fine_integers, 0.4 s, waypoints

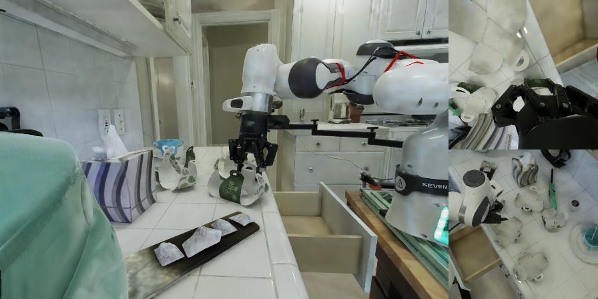R 427 -16 252, 10 17 -98, -85 52 0, 55. Camera 428 550 450, 11 -97 -21, -99 -11 -2
42714,-1636,25249,-14519,25841,1438,5505

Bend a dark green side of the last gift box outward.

42964,-1682,25269,-14198,25283,1902,3782
